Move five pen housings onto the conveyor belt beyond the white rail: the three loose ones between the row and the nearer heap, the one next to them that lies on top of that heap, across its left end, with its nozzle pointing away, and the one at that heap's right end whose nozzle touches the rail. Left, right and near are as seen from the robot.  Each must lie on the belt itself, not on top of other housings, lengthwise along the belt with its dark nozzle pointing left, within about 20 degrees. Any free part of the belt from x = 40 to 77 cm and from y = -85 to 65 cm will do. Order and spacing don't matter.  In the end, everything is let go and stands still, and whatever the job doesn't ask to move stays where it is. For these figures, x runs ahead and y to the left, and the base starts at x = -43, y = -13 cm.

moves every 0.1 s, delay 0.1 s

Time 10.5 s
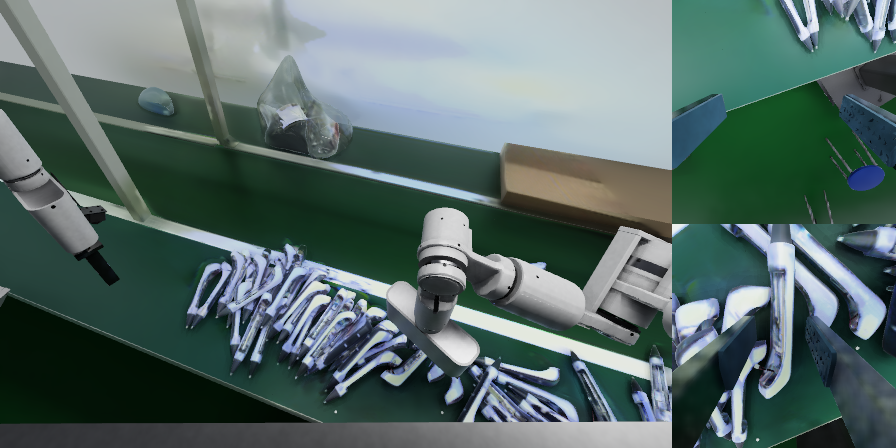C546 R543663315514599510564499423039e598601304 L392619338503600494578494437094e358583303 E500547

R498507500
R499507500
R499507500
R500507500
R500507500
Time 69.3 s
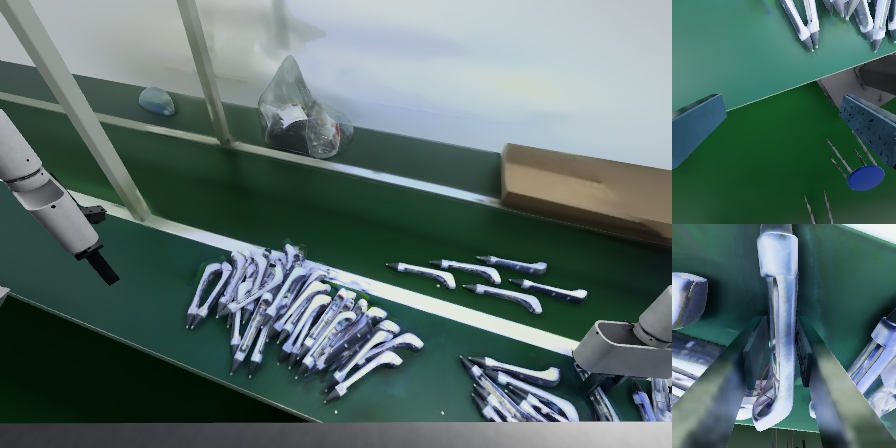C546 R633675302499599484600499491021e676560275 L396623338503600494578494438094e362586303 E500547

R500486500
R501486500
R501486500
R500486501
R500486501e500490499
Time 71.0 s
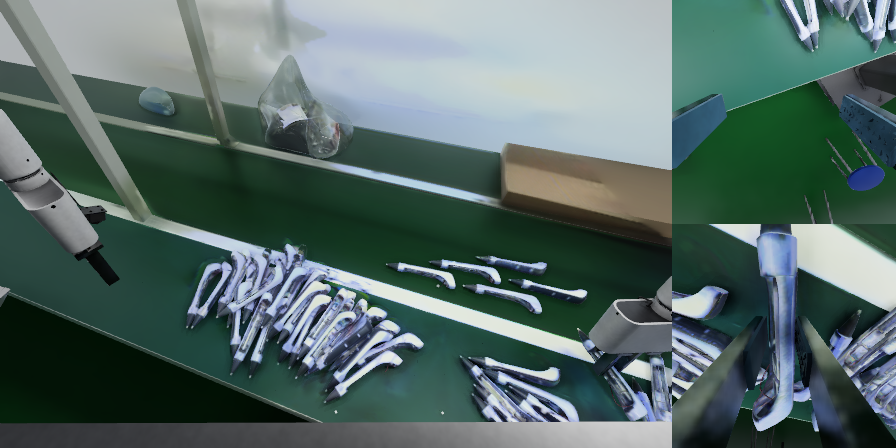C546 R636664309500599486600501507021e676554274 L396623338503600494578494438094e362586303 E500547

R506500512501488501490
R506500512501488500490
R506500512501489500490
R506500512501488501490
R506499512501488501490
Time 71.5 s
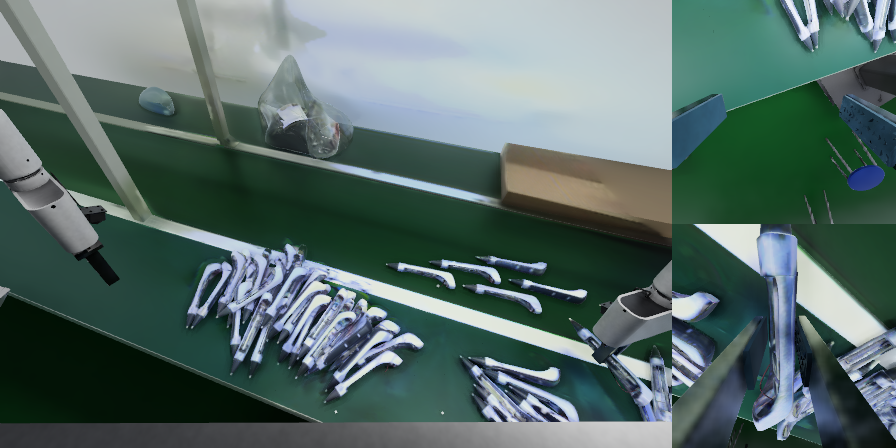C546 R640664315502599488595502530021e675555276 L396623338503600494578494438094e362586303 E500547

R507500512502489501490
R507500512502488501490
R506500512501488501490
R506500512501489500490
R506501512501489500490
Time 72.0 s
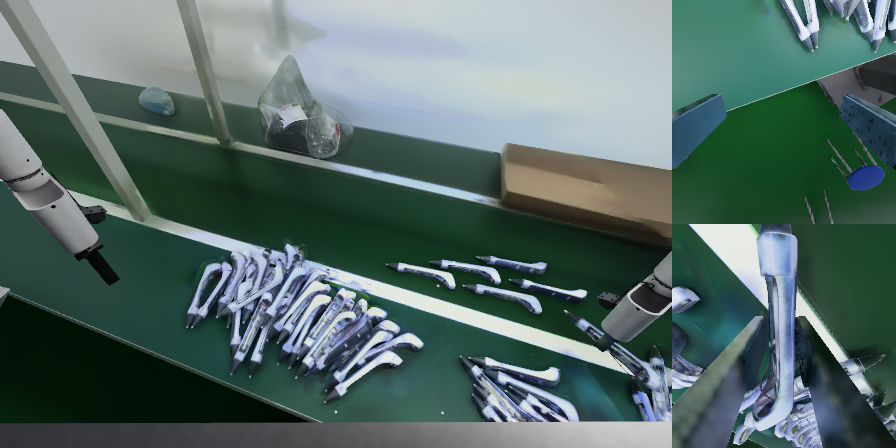C546 R643664322503600491586502552021e674555277 L396623338503600494578494438094e362586303 E500547

R506502512501488501490
R506502512501488501490
R506502512501488501490
R506502512502488501490
R506503511502489501490
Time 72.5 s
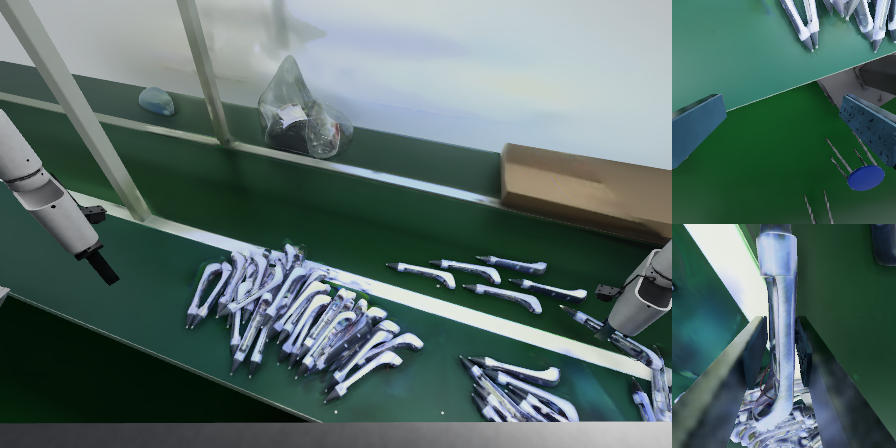C546 R647665328503600494571502571021e673556279 L396623338503600494578494438094e362586303 E500547

R506504511501489501490
R506504512501488501490
R505505512501488501490
R505505511501489500490
R505505511502488500490
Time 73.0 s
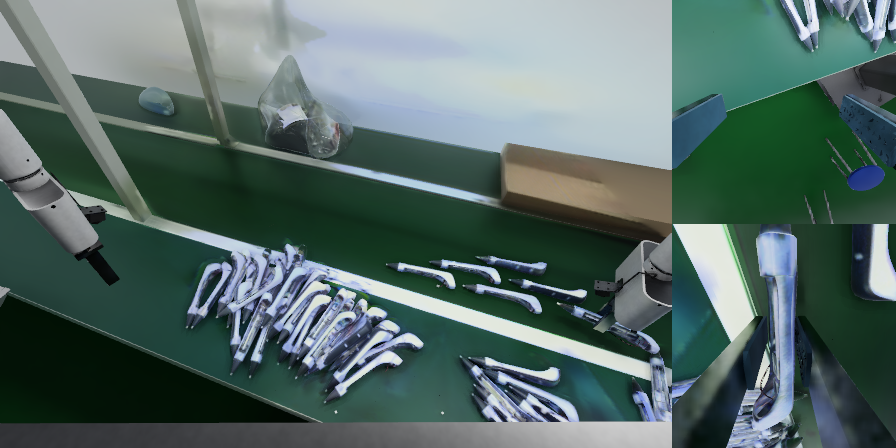C546 R650667335502600497552501585021e672558281 L396623338503600494578494438094e362586303 E500547

R505505511502488501490
R506506510501489501490
R505507510501491501490
R504508510501493501490
R504510507500496500490
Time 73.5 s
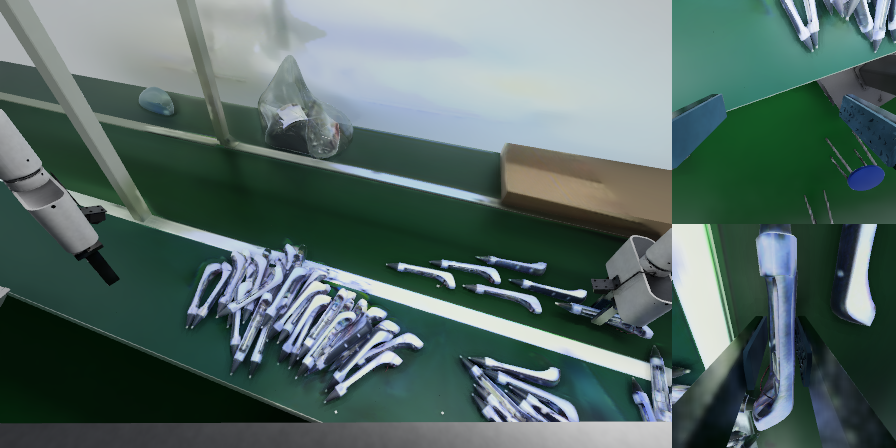C546 R654671341501600500532499595021e670561284 L396623338503600494578494438094e362586303 E500547

R503512505
R501510503
R500508501
R500508500
R500507500
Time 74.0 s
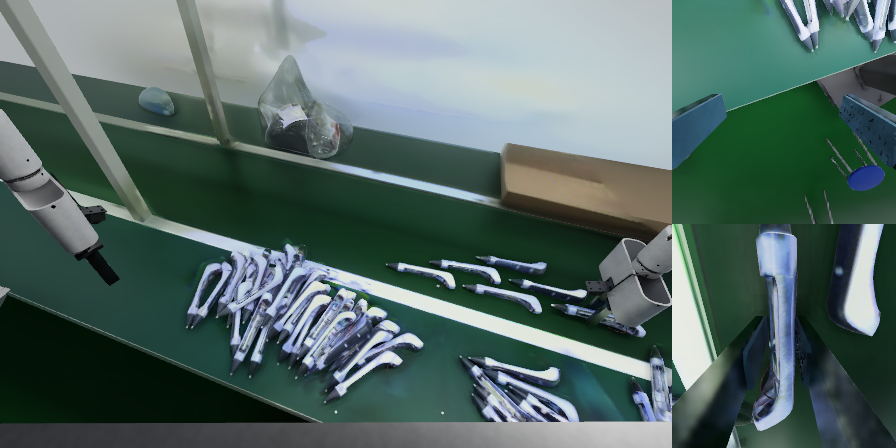C546 R655676342501600500532500595021e669564286 L396623338503600494578494438094e362586303 E500547

R500504500500500500514
R500501500500500500514
R500500500500500500509
hold
hold
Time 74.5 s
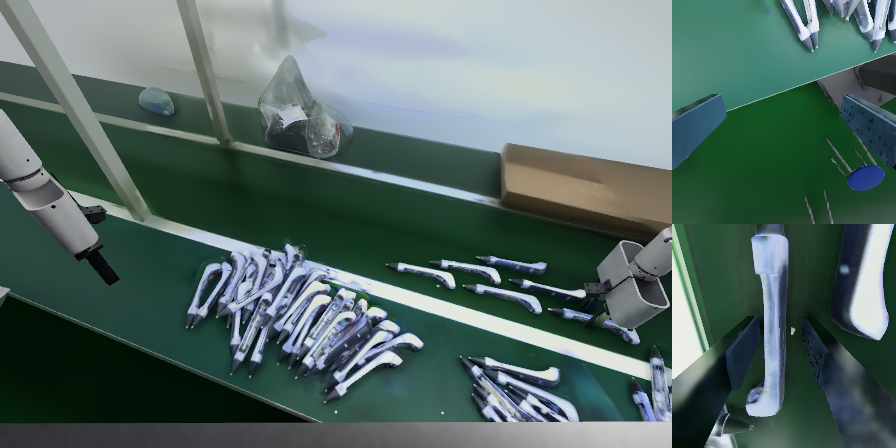C546 R655678342501600500532500595034e669565286 L396623338503600494578494438094e362586303 E500547

hold
R500494500
R500488500
R500486501
R500485501
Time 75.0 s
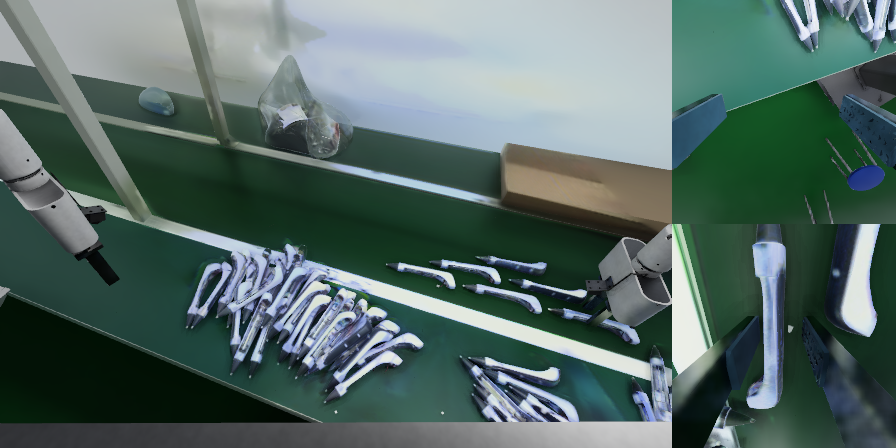C546 R654675343501600500531499595034e669563286 L396623338503600494578494438094e362586303 E500547

R500486500
R500486500500500500540
R500486500500500500540
R500486500500500500540
R501486500500500500536
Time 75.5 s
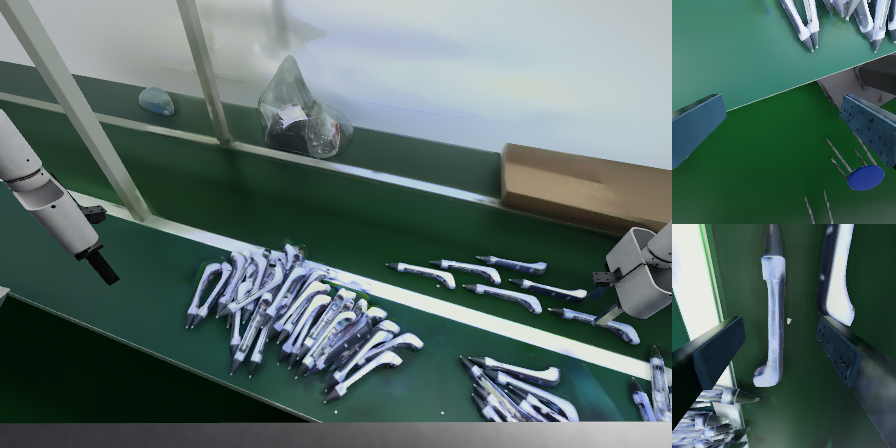C546 R654666343501600500531500595072e670559284 L396623338503600494578494438094e362586303 E500547

R501486500500500500522
R500486500500500500509
R500486501
R500486501
R500486500
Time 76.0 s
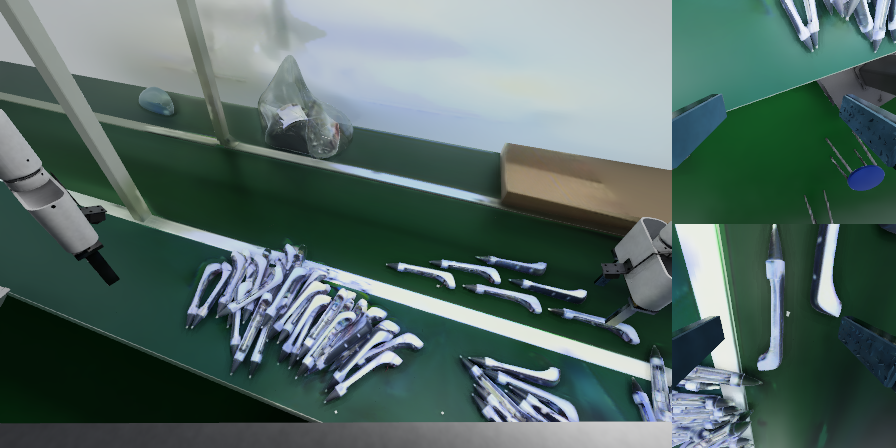C546 R654660343501600500531500595094e671556283 L396623338503600494578494438094e362586303 E500547

R500486500
R500486500
R500489500
R500495500
hold
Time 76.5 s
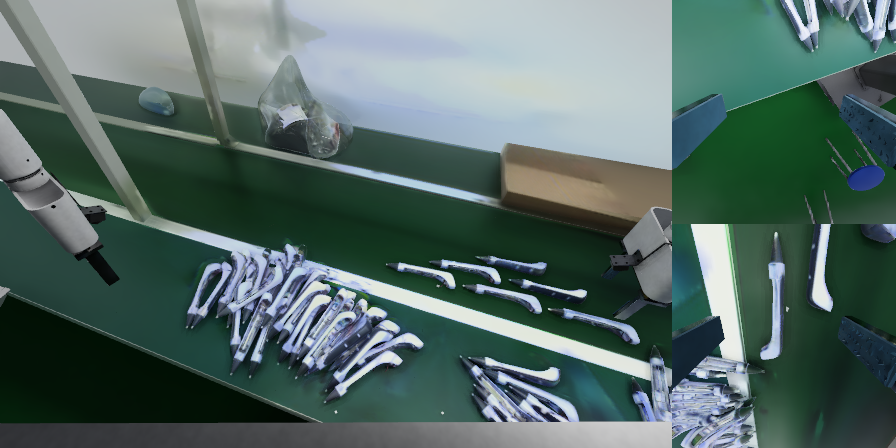C546 R654653343501600500531500595094e671554282 L396623338503600494578494438094e362586303 E500547

hold
hold
hold
hold
hold
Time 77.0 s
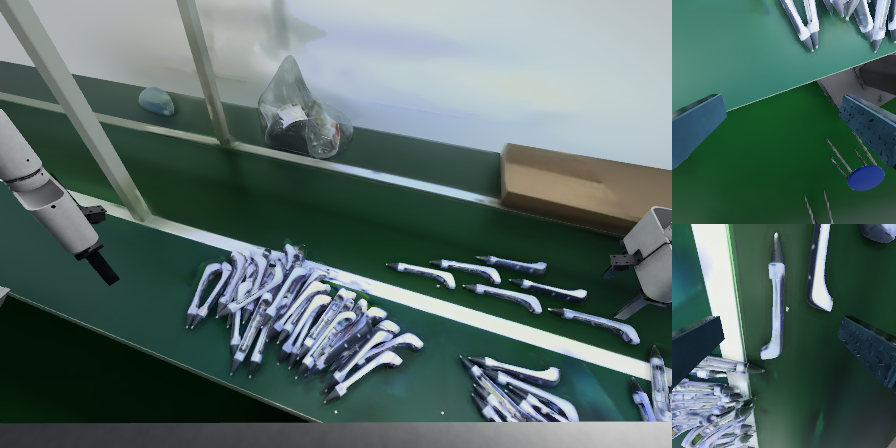C546 R654653343501600500531500595094e671554282 L396623338503600494578494438094e362586303 E500547

hold
hold
hold
hold
hold
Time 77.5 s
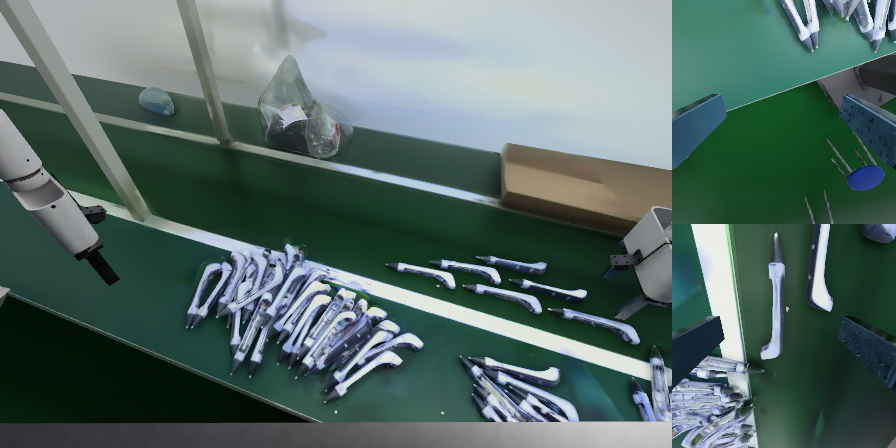C546 R654653343501600500531500595094e671554282 L396623338503600494578494438094e362586303 E500547

hold
hold
hold
hold
hold
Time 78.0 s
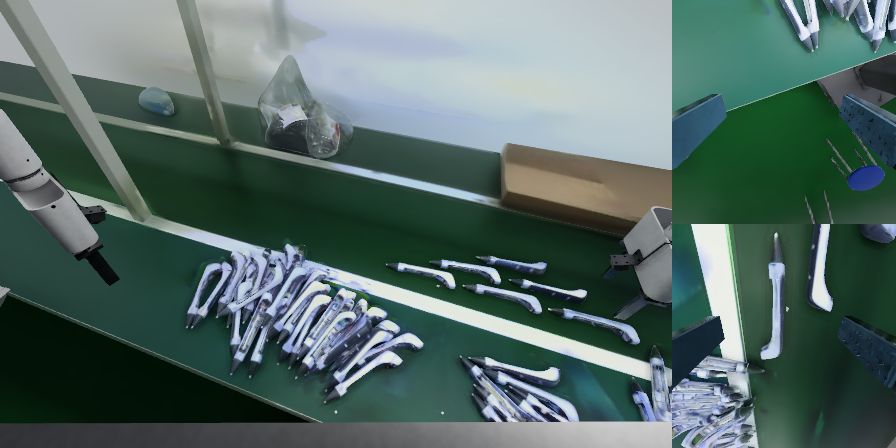C546 R654653343501600500531500595094e671554282 L396623338503600494578494438094e362586303 E500547

done
